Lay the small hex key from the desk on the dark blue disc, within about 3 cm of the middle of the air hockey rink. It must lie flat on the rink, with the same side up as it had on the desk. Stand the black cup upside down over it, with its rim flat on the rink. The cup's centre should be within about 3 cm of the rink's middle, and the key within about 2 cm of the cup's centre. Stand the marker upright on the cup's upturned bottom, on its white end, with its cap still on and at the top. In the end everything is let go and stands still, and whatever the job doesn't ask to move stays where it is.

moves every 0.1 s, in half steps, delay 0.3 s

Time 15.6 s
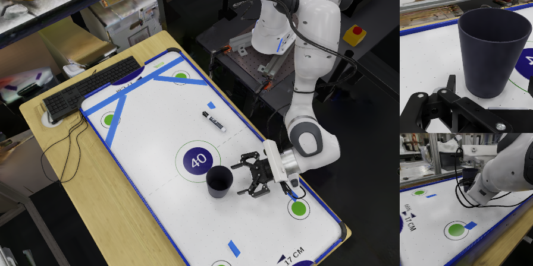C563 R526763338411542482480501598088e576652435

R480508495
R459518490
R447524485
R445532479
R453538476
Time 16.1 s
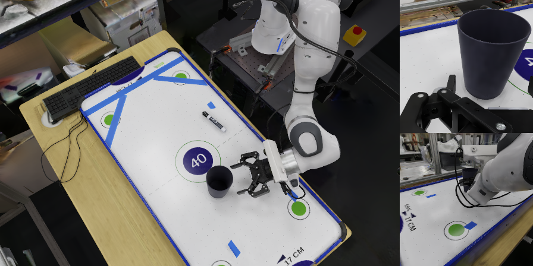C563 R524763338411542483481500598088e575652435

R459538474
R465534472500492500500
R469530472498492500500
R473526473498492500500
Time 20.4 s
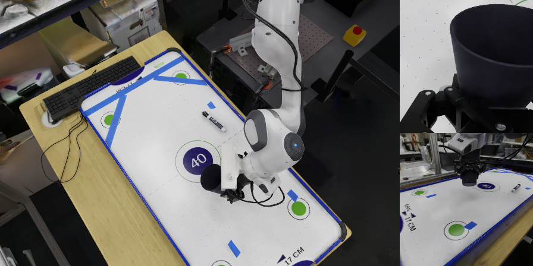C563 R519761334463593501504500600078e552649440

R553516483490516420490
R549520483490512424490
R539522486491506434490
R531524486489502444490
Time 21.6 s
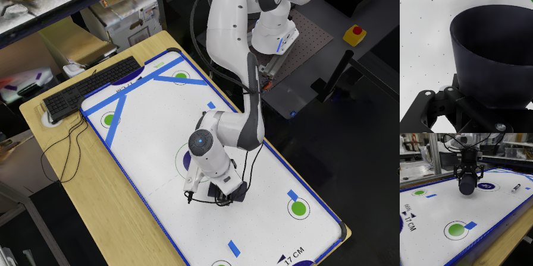C563 R529769332532594493522500598078e531661444

R502496504
hold
hold
hold
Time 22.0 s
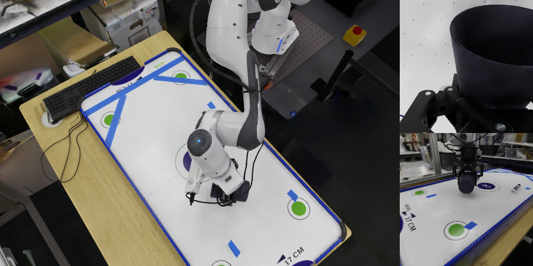C563 R531767331535593493519500598078e531660444

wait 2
R500510502
R500520502
R500530502
R500536500
R498534498
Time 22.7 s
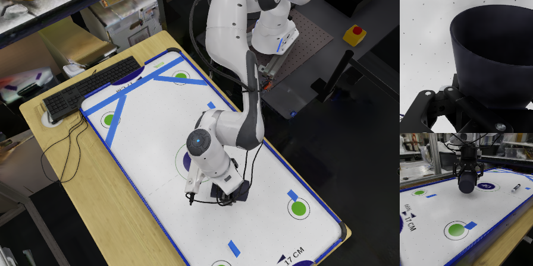C563 R531767331535593493519500598078e531661444

R494530494
R492526492
R490524491496502504490
R487520489496502506490
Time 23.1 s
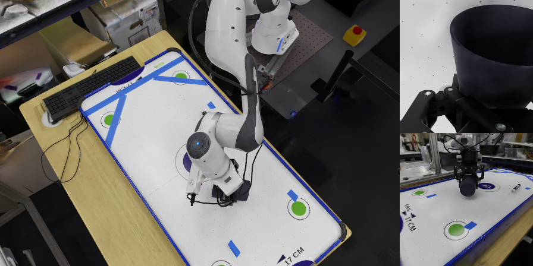C563 R532771333537593495519498598078e530662443

R487516489496502506490
R487510489496502506514
R485506489496502506510
R487506489496502506510
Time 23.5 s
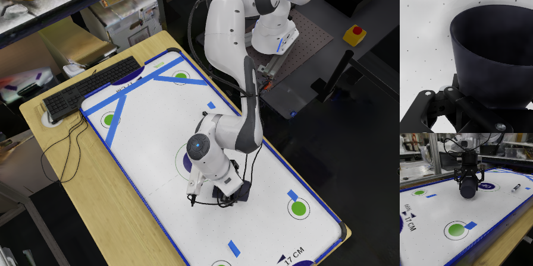C563 R532773333537593495519498598078e530663443

R490506493498500506505
R488506495501500524500
R488508495506500542500
R486506497509500558500
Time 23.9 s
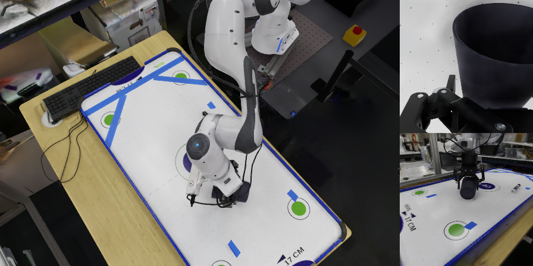C563 R532773332537593494520499598088e531663443

R492498500511502566500
R490490504512502570500
R484488509512502570500
R481486511510504570500
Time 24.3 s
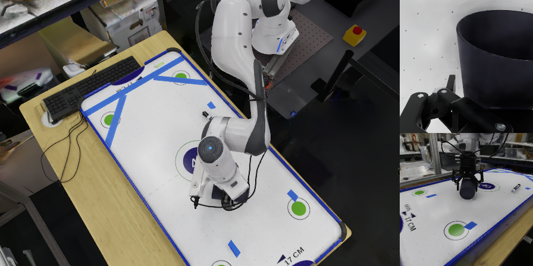C563 R531776331519598497518499598088e537662440

R477488513510504570500
R477488515510504570500
R479486515512504570500
R479484513511504568500
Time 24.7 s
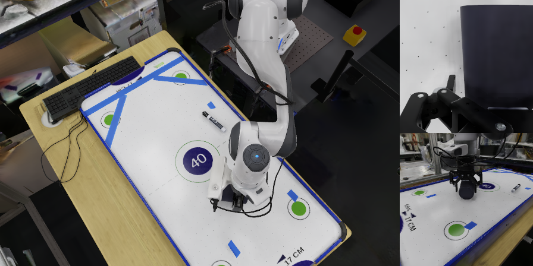C563 R531776330487599503518499598088e549659435

R478482505509502568500
R480484497505502550500
R482490491500502532500
R481494489497504518500
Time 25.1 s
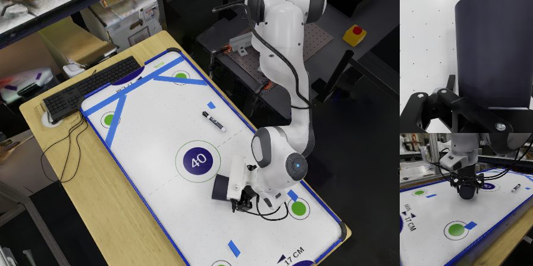C563 R530775333457590510518498598088e560660432

R475494489497504514500
R478494491497504512500
R486494491497502510500
R494498492498502508500
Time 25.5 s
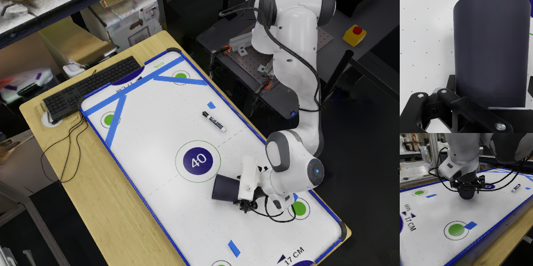C563 R529774333448585511518498598088e565661431

R500500496
R502500496
hold
hold
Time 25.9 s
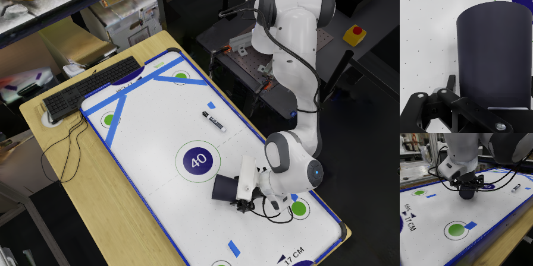C563 R527774332445583511519500598088e565662430

hold
hold
hold
hold
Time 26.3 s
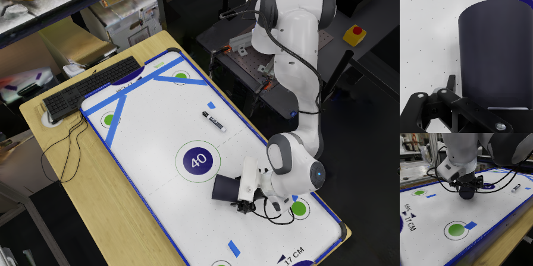C563 R528774332444582511519500598088e566663430

hold
R500500502500500498460
R500500502500500498460
R500500502500500498460
R500500502500500498460
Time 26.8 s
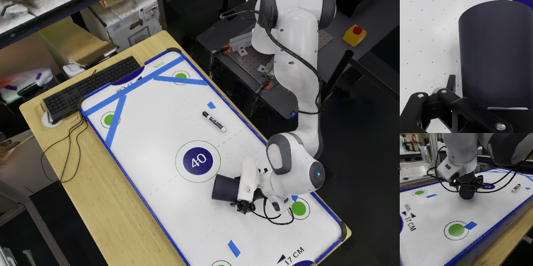C563 R527774332444582511519500598086e566663430

R500470504500500498460
R500440504500500498460
R495418512497502486490
R489406523495504472490
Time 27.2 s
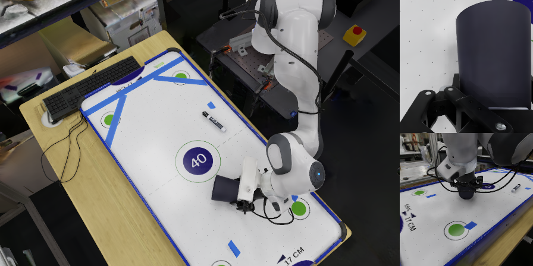C563 R527774332444582511520500598078e566662430

R480412543491510448490
R473422561486512431490
R469432570480514421490
R468440574476514417490
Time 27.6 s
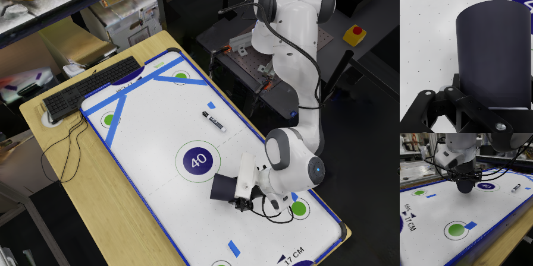C563 R525763331451587510523501597078e561656434

R474448573472514419490
R479454569470516421490
R481462565466516424490
R481468563464516424490
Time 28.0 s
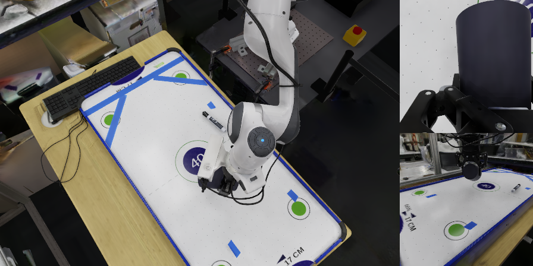C563 R517755340491599505533499595078e547646445

R477476559462518426490
R471482558460520428490
R469484558458520430490
R471488554456520430490
